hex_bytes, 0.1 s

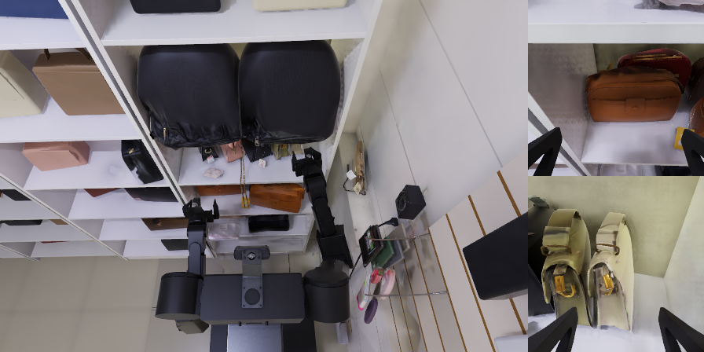R 131 983 696, -20 14 97, 97 -9 21, 68. L -290 1183 577, -3 34 94, 100 1 3, 99. Camera 1446, -2 86 51, 100 2 0

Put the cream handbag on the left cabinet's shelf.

7FE7FF8068008008004FA800800800800800800028
